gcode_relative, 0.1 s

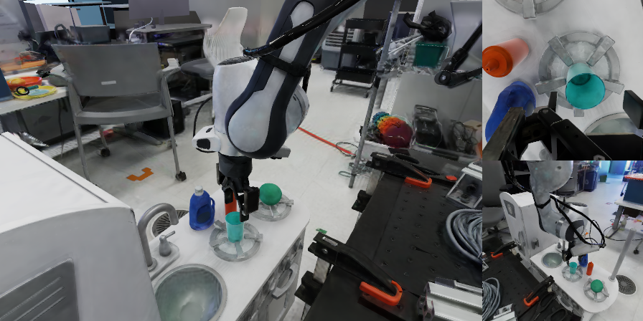R 610 2 108, -1 1 -100, -94 35 1, 71. Camera 274 401 558, 54 -67 -52, -78 -63 0

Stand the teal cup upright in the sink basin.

G91 G1 X0.3 Y-0.2 Z-4.3 A0.0 B0.0 C0.0 S71.9
